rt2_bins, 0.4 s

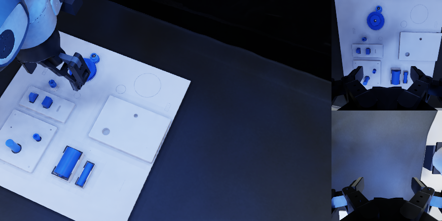R 322 -254 298, -3 0 -100, -100 0 3, 85. L 431 278 196, -1 1 -100, -5 -100 -1, 85. Camera 196 -13 787, 37 13 -92, 33 -94 0

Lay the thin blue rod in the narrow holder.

0 128 128 128 128 128 128 0 128 128 128 129 129 128 0
